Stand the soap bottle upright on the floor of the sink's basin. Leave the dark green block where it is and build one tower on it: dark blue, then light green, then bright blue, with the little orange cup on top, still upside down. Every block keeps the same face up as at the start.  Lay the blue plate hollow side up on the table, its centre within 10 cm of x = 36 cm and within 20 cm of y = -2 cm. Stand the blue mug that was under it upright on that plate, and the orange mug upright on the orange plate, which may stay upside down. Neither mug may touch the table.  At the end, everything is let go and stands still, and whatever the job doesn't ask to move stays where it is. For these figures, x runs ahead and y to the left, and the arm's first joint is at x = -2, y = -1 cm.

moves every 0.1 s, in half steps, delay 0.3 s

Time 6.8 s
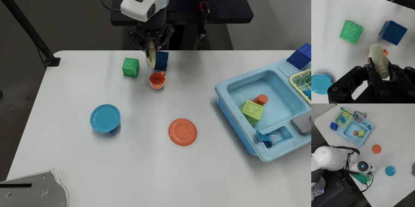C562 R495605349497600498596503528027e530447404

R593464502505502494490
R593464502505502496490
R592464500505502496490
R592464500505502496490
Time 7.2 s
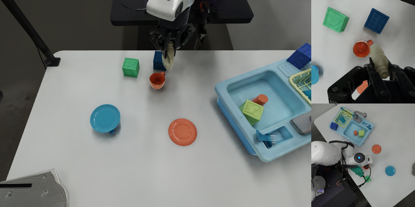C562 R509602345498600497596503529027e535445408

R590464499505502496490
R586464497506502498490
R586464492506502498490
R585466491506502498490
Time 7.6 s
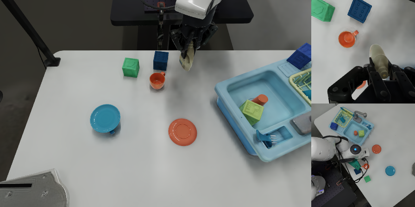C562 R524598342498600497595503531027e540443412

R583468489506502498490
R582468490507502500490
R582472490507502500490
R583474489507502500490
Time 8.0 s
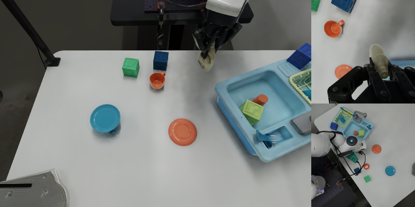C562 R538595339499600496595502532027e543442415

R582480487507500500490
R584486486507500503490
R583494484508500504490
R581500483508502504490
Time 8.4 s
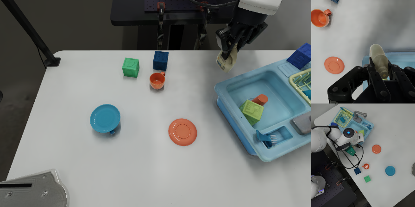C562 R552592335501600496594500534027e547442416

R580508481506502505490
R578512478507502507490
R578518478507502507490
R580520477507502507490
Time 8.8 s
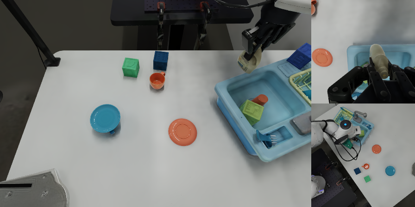C562 R566589332503600496593499536027e551443416

R578530478506502505490
R577538476506502505490
R566556479506502505490
R559570482506504505490
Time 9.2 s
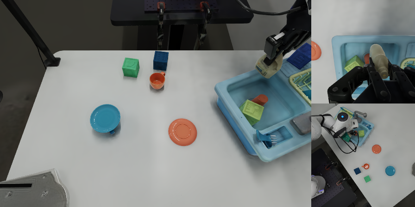C562 R580591328502600497593499538027e557447414

R542586487506504505490
R529588489506506505490
R515574489505506504490
R505564486502506503490
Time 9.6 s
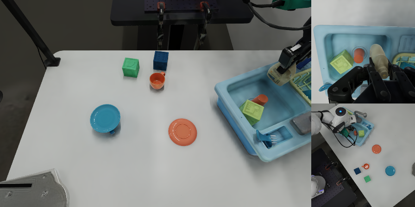C562 R591597326501600497592500540027e563453410

R501554487501506502490
R497546490500506500490
R497538492500506500490
R495532494
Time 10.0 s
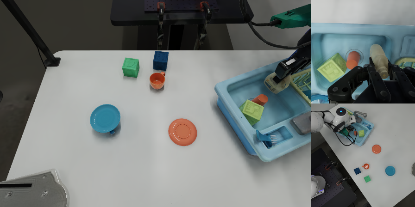C562 R594608325500600499592501540027e569461405

R495524494
R496522495
R496520495
R496522495
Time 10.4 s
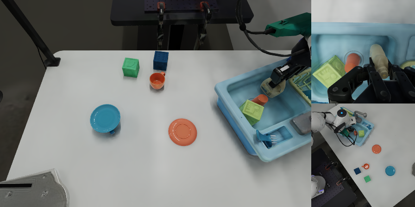C562 R594613325499600499592501538027e571465402

R496524495
R495520496
R495514496
R495510496
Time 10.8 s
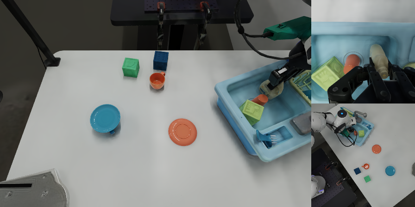C562 R595616325499600499592501538027e571466401

R496506495
R495504496
R496504498
R497504500
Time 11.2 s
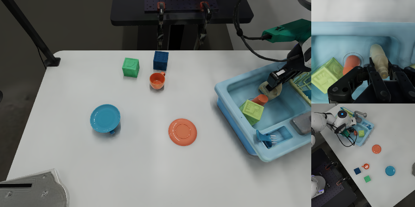C562 R595618325499600499593501538027e572467401

R497504500
R498504501
R498504501
R498504501
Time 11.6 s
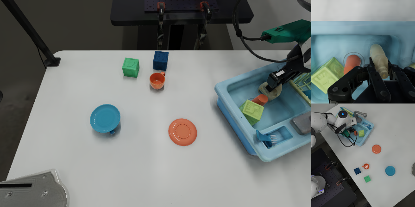C562 R594618324500600499593501537027e571467400

R498504501
R498504501
R498504501
R498504501
R498504501
R498504501500500500518
R498502501500500500518
R498502501500500500518
R500500500500500500511
R505468496
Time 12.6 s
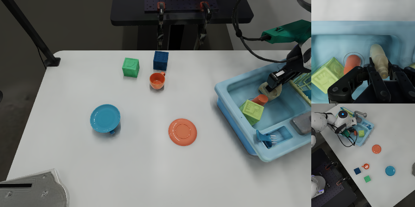C562 R594618324500600499593501537030e571468400

R506438495
R500396500499492498500
R491358509502486499500
R461372531503476500504
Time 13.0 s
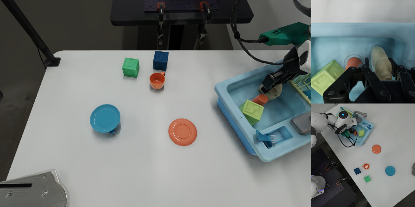C562 R594619324499600499593501537044e571468400

R432398552506470501500
R406440571507466503506
R393470580505466504500
R392486576504468502500
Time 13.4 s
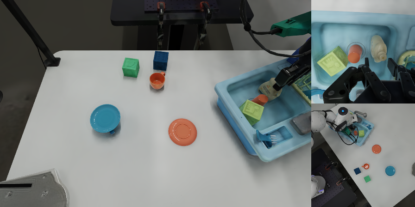C562 R594607320501600497591501542046e568462403

R396490571501468502500
R403488568500468500500
R409486566499466498500
R411484565499466498506
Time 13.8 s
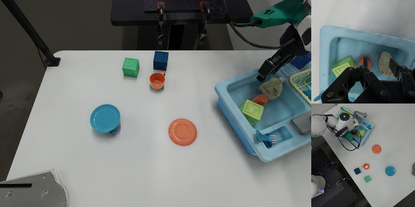C562 R580605328500600500584501555051e562456405

R413482563499466498506
R413482563499468498507
R414482562499468498500
R414482562498468497500
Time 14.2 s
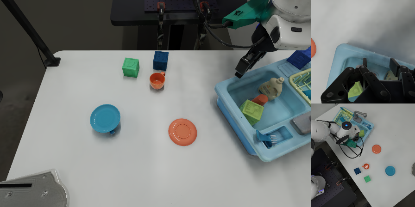C562 R566608334499600500575501566054e556453404

R416484561498466497500
R416484561498466497500
R415484559499466498500
R416484558499468498506
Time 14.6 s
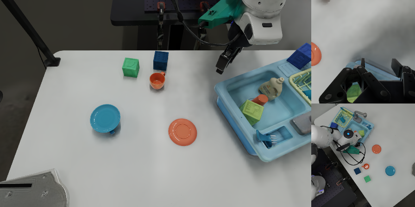C562 R552610340499600501565500576059e549451403

R418484557496468498506
R418484557496466498506
R418486557496466498500
R418486557497466500500
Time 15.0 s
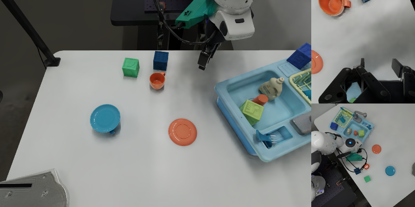C562 R538612347499600501554500584063e541450402

R420486556497466500500
R420486553497466500505
R424486552497468500505
R448482540497476500500
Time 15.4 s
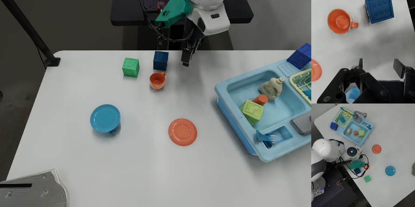C562 R525615353499600501542500591066e533450400

R455484537497478500500
R464484531497478500500
R468484531497478500500
R468484528497482500500
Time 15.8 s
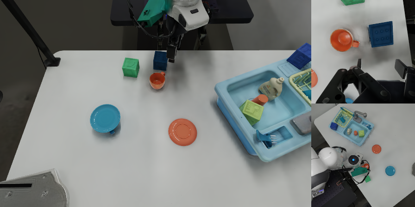C562 R513616359500600501531499595072e524450400

R478484524497486500500
R484484522497486500500
R487484519497488500500
R488486521497488500500
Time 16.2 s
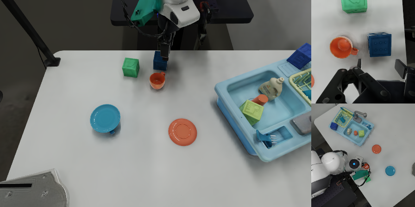C562 R507616362500600501524499597072e519450401

R485486521498488501500
R485486521498488501500
R485488521497488502500
R489488518497490502500
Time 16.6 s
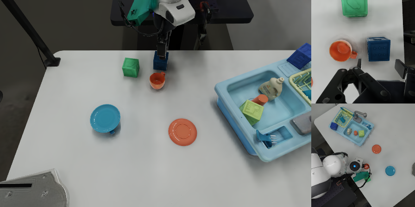C562 R505616363501600501521499598072e517450401

R493488517498492501500
R496488515498492501500
R499486513498492501500
R499486513498492501500
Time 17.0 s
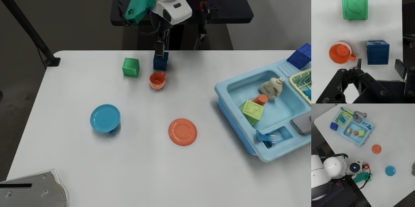C562 R503617364501600500519500598072e515450401

R499486513498494501500
R499486513
R499486508
R499486506
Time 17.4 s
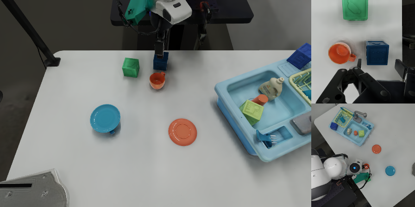C562 R503617364500600500517500599072e515450402

R498488501
R498492501
R498496501
R498500501
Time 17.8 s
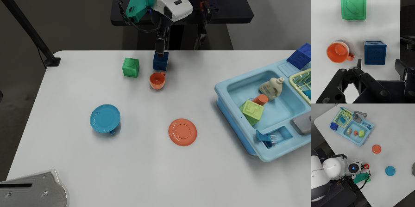C562 R503616365500600500515500599072e515449403

hold
R500504500
R500504500
R500504500
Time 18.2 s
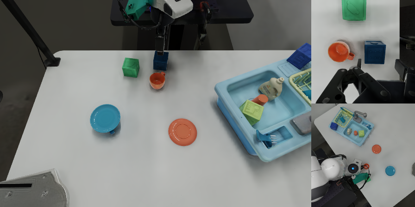C562 R502614366500600499515501599072e515448404

R500504500
R500504500
R502504499
R502504499
R500518500502500499505
R497532500502500499505
R496552498502500499507
R494562495
R492562489
R495560486
R498554484
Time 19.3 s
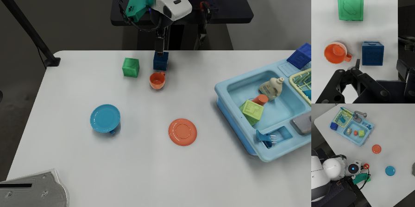C562 R502617367500600501515499599078e514450402

R501548484
R503540483
R503536483
R503532483
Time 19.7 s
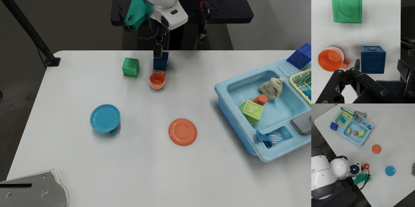C562 R501624368500600502515498599080e512455396

R503532483
R504530485
R504524485
R507520485
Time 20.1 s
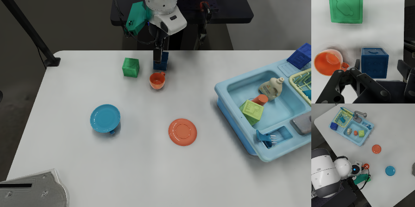C562 R501627368500600502515498599080e511459393

R507514485494500499500
R507512485494500499500
R505510486494500499500
R505510486
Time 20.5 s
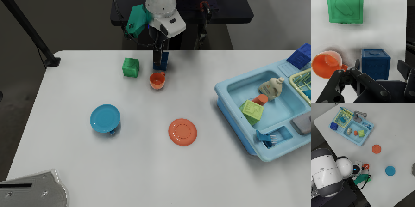C562 R501629368500600502515498599080e510461391

R505510489494500499460
R503508493497502500460
R500504497499500498460
R499502498500500500460
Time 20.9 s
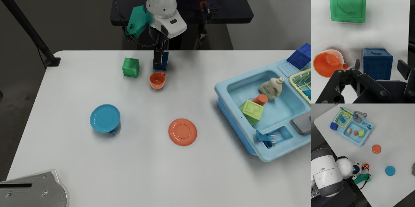C562 R501630366500600501515499599078e510462391

R499498498500500500460
R500498500500500500460
R500498500500500500460
R500498500500500500460
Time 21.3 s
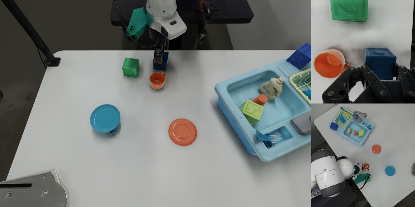C562 R501631366500600500515500599046e509463390

R497480500500500500460
R493464497
R489454498500516500490
R484444499500532500490
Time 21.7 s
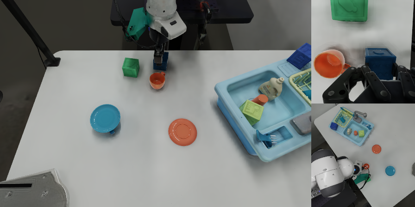C562 R501631366500600500515500599046e509463390

R482440503503546500490
R484440509504554499490
R485438511505558496490
R484438512505560496490
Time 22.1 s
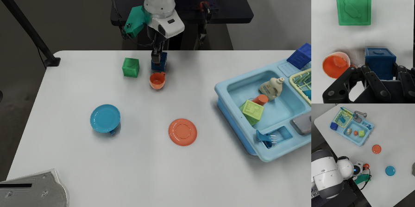C562 R499628363499600497521503598046e508461392

R482440513505560496490
R481442514505560496490
R482448513503560498490
R484450512503560498490
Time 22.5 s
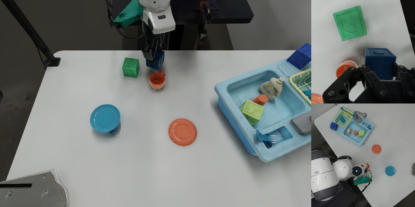C562 R495623362499600498545503589046e509456396

R486456508503560498490
R487458507505560496490
R487462502504560495490
R485464496502562496490
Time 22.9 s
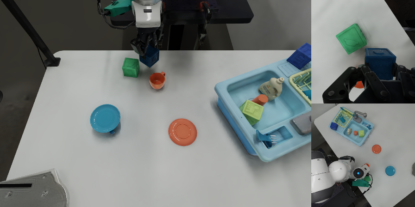C562 R489618362498600498568503574046e511453400

R483468493502562496490
R483472493501562494490
R483476490501560494490
R483480490501560494490
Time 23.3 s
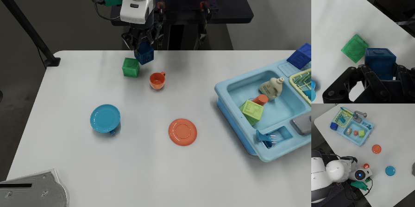C562 R485615362497600499585503553046e513451401

R479484488501560494490
R478488486501560494490
R478494486501560494490
R481500487501560494490
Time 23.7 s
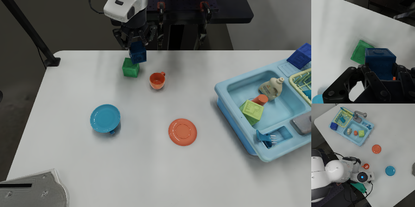C562 R479613361497600499596503528046e513450401

R485512489502554496490
R491518491502544496490
R497522492504536495490
R503518493504526495490
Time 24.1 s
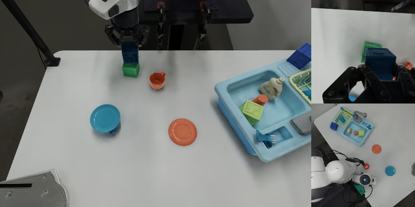C562 R474612359497600498600503502046e513451401

R505516494502518496490
R508516494502514496490
R509518496501512494490
R511518495501510494490
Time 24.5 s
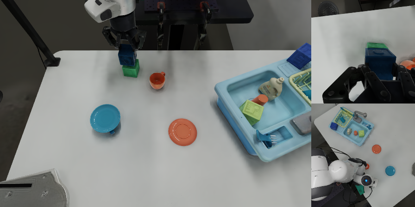C562 R471615359497600499599503488046e513453398

R513514493499508496490
R511508492499508496490
R510502493499508496490
R510500493499506496490
